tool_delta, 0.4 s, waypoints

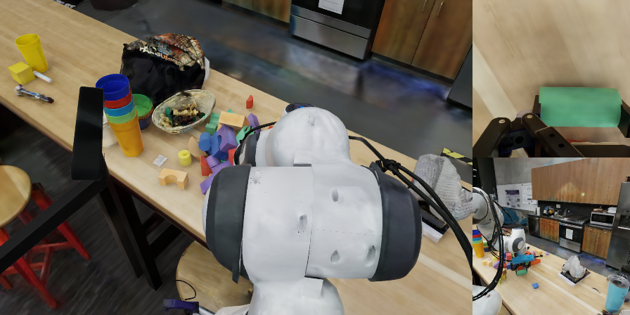R 128 843 612, 0 100 0, -91 0 -42, 71. Camera 860, -1 73 69, 100 2 0

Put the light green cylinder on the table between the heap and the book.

R502501499500500500460
